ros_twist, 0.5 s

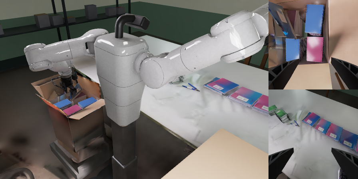R 459 -369 449, 50 31 -81, 52 -85 0, 89. L -63 540 18, 6 14 -99, 9 -99 -13, 88. Camera -534 -645 779, 58 63 -52, 74 -68 0

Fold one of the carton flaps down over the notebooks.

right_twist: {linear: {x: 0.000, y: 0.000, z: 0.000}, angular: {x: 0.00, y: 0.00, z: 0.00}}
right_gripper: {position: 0.090}
left_twist: {linear: {x: 0.017, y: -0.116, z: 0.079}, angular: {x: 0.11, y: 0.11, z: 0.05}}
left_gripper: {position: 0.090}
